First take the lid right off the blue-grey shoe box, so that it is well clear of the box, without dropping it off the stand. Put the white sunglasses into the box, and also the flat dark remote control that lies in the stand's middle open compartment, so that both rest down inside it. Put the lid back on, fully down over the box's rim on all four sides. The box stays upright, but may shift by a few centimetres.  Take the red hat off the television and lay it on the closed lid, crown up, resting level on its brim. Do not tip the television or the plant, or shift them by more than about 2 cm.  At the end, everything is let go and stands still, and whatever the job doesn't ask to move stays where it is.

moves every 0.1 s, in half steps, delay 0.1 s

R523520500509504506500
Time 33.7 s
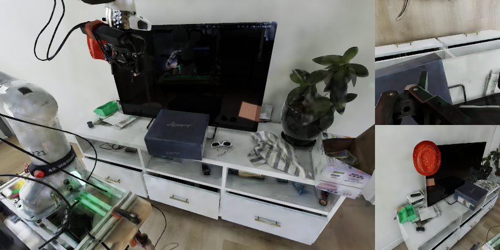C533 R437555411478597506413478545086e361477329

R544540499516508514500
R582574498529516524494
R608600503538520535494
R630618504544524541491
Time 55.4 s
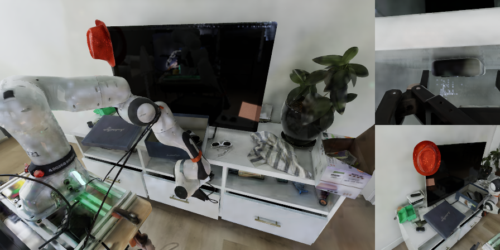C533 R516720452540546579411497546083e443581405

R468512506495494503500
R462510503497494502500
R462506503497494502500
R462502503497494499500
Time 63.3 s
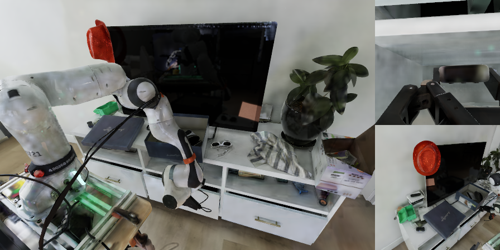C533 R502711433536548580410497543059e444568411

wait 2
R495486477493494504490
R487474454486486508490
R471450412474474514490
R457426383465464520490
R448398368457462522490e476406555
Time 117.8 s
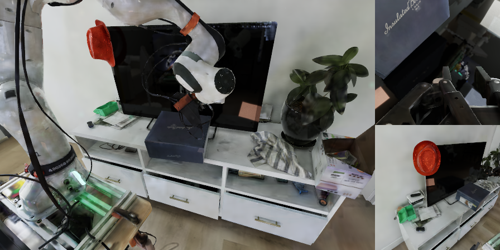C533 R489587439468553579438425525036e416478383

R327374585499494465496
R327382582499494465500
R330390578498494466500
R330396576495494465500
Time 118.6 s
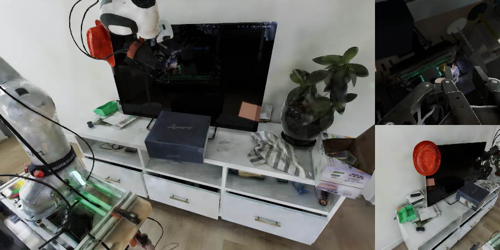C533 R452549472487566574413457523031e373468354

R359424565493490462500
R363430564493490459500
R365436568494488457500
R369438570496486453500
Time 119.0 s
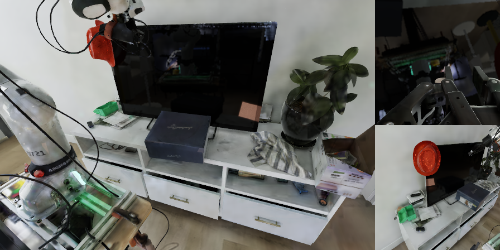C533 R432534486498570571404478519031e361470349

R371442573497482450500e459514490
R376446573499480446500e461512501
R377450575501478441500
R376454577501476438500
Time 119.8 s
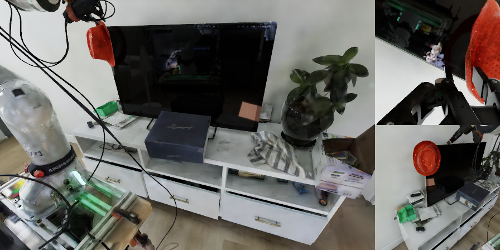C533 R388511514522561577408539495031e347474353

R435476550501484452500
R456482539501488460500
R486494518499496472500
R507506503498500485500
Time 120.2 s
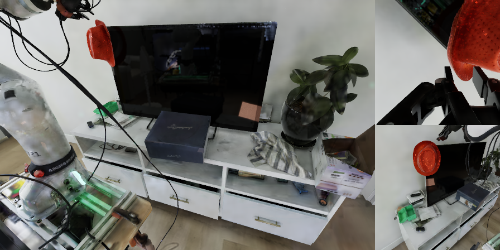C533 R374505524526553581421559487031e341477358

R518512491497504492500e493504497
R522514486497504495500
R522516486497504495500
R522516486
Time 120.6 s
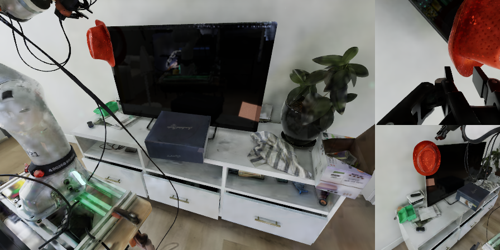C533 R373504525528551581423563487031e340477360

R519518486
R516516488
R508512490
R502504492
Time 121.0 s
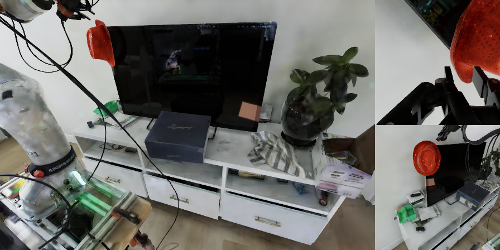C533 R375506525530552580424563487031e340477360

R497500495
R495498496
R496498498
hold
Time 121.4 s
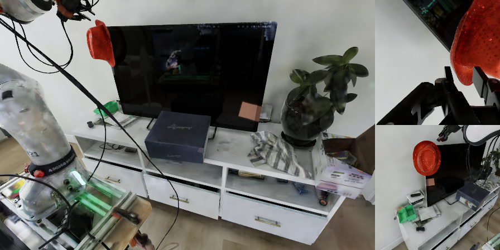C533 R375506524531552580424564487031e339477359

hold
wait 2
R508510514
R518520524
R528530537
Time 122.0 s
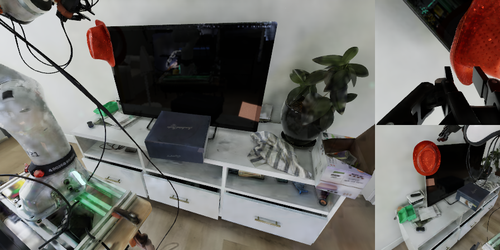C533 R376507524531552580424564488031e339477359

R534536547
R529534550
R522528550
R514520548
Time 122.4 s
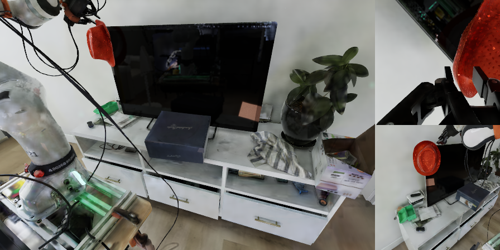C533 R380512527531552580425564488031e341476364

R508514547
R504504540
R503502538
R503502536
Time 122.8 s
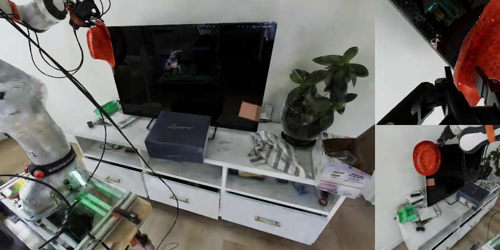C533 R382515531531552580425564488031e342476369

R503502536
R503500531
R503500531
R504500533
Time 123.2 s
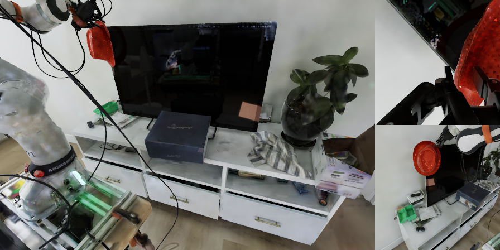C533 R383516533531552580425564488031e343475371

R504502533
R504500533
R503498527
R500494523
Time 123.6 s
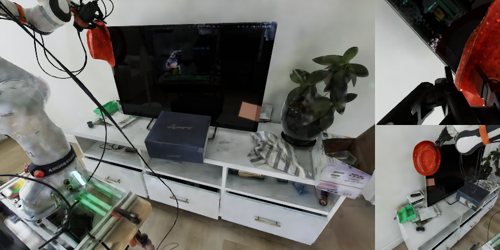C533 R383518535531552580425565488031e343475374

R498492520
R498492520
R500492519
R500494519
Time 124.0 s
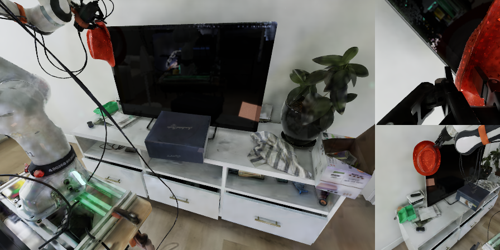C533 R383518536531552580425564488031e344475374

R501494516
R499496510
R499498506
hold
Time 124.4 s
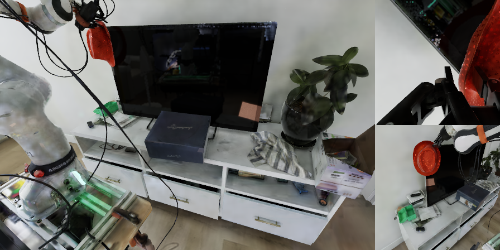C533 R383517538530552580424564488031e345475376

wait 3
R502502496
R502502496
R502502496
R502502496
R502502496
R502502496
R502502496
R502502496
R502502496
hold
hold
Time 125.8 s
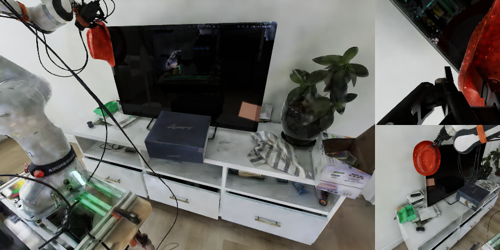C533 R383517538530552580424563487031e345475376

hold
hold
hold
hold
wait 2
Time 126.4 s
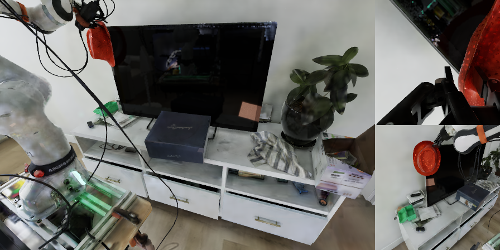C533 R383517538530552580424564487031e345475376

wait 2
R498500501499500503468
R498502501499500503468
R498502501499500503470
R497502502499498503481
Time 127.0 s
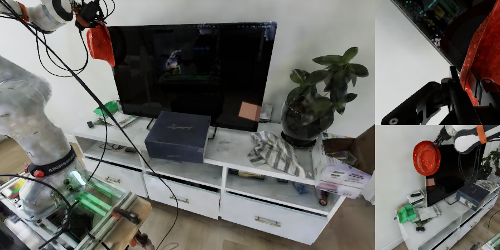C533 R384517538531552580424564488014e345475376

R497502502499498503491
R498500504
hold
hold
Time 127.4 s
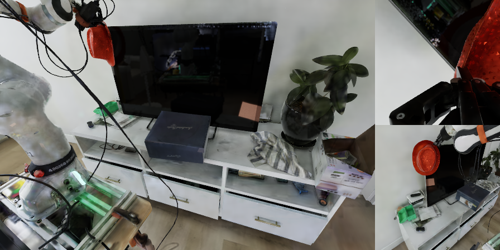C533 R383517538530552580424564487000e345475376

R490494487
R479490471
R468488452
R461488437
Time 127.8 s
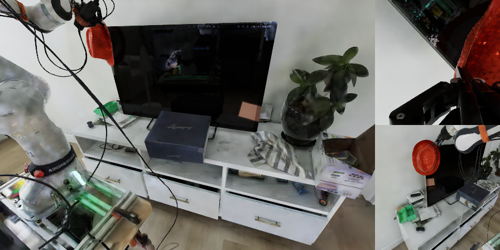C533 R382517536529553580423563486000e345474374

R453484414
R447480396501504494499
R452478398503506493499
R462478406503508493499
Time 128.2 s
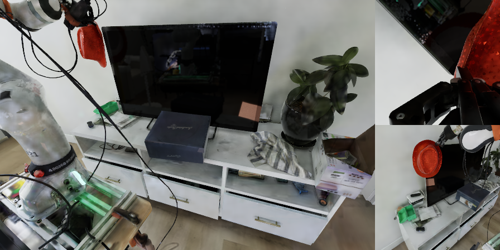C533 R374516527526554580423561483000e343475364

R484482432504508495499
R501488457504508495499
R510492475503508498499
R513496487503506498499
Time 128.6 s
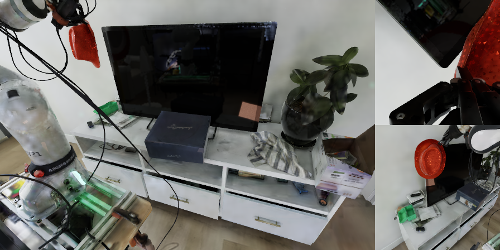C533 R369513518528553580424563484000e339478354

R509496492503506501499
R506494491
R505494492
R503494493
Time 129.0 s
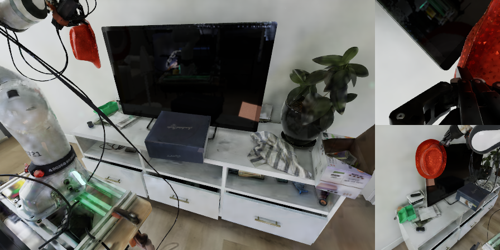C533 R370514518528553580424563485000e338479353

R502496496
hold
hold
R502502503
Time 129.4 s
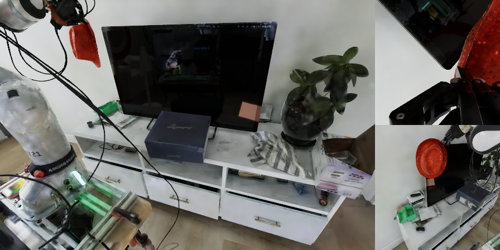C533 R370513516530552580424563487000e336480352

R500502504
R498502504
R498502504
R496502505
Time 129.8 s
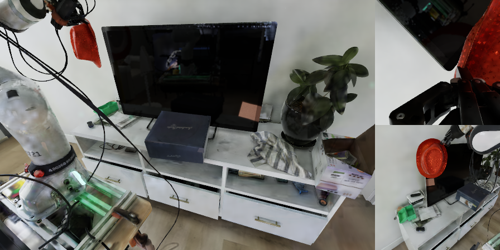C533 R371513516530552580424563488000e336480352

R498500504
R498498504
R498498504
R498498504
R498498504
R498498504
R498498504
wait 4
R521512485497504511499
R542522469494508520499
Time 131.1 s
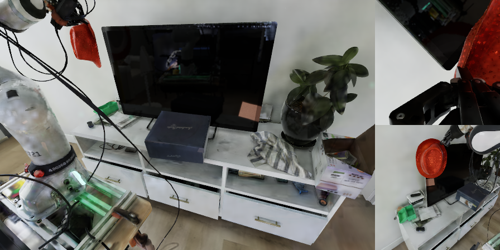C533 R371513517530552580423563488000e337480352

R579540438487514536499
R602558415481518549499
R617572396477520561499
R621582389476520564499
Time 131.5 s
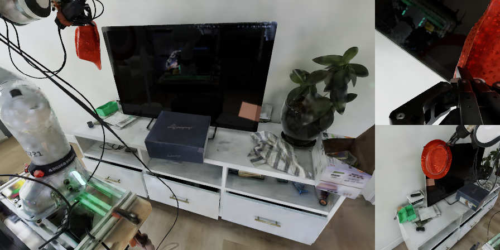C533 R383517510527561574412547493000e341478349

R620586387478518566499
R617588389479518565499
R614590391482518561499
R609592394484518557499
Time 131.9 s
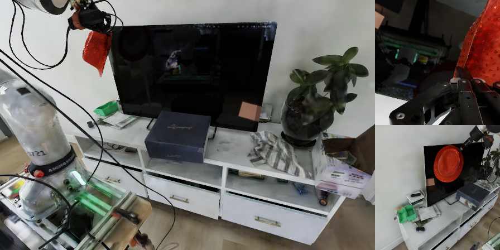C533 R405527494513576564401514503000e351474344

R606598398490516551499
R604602402492516547499e560486491
R603608405496516543499e562484497
R600612407499516540499
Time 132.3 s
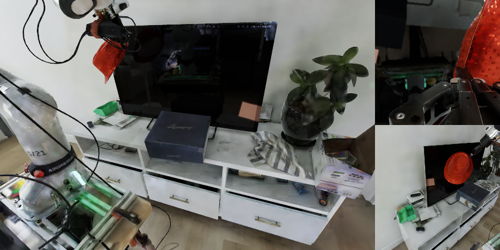C533 R425540479500581559402488516000e358472344

R597614411500514538499
R597616413501514535499
R598616415501514535499
R601616416502514534499
